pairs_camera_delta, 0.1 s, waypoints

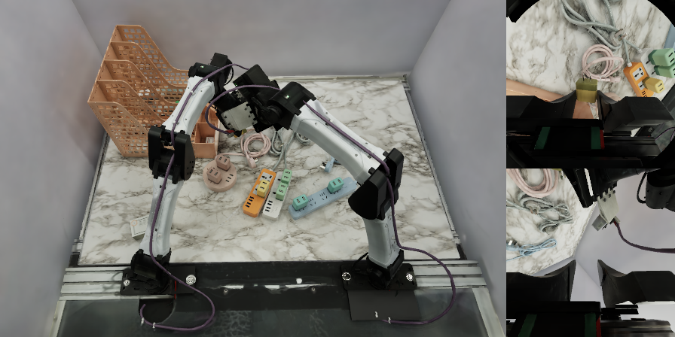R 60 -189 881, -5 -27 96, -45 -86 -26, 46. L -54 -134 1059, 53 39 75, 42 66 -63, 43. Camera 948, 0 -50 -87

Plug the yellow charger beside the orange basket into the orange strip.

R: position x=-43 y=+59 z=+4 rotation rx=+0.3 ry=+12.8 rz=-18.1 grip=+1 | L: position x=+4 y=+10 z=-59 rotation rx=-17.8 ry=-4.0 rz=-21.4 grip=-43
